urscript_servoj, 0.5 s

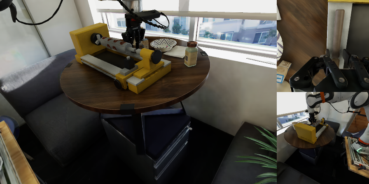R joints -4 46 2 -62 -1 105 -91, 741 -35 69, -8 1 -100, -100 4 9, 39. Camera 218 -588 370, 54 59 -60, 67 -73 -11
servoj([-0.0762, 0.7959, 0.0429, -1.0848, -0.0181, 1.8251, -1.5825])
rq_move(143)

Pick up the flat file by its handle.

servoj([-0.0744, 0.7953, 0.0404, -1.0874, -0.0249, 1.8261, -1.5788])
rq_move(142)
